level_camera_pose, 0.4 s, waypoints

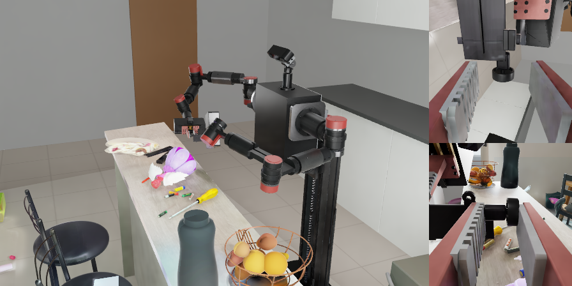R -99 640 1851, 14 6 -99, -99 -3 -14, 18. L -26 625 1824, -16 44 88, -4 -90 44, 31. Camera 837, 0 34 94, 100 0 0
R475660713514506401401497486018 L493656706484544588496410544031

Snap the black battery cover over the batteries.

R473663723487532406402507516005 L477656697466555576485417554014
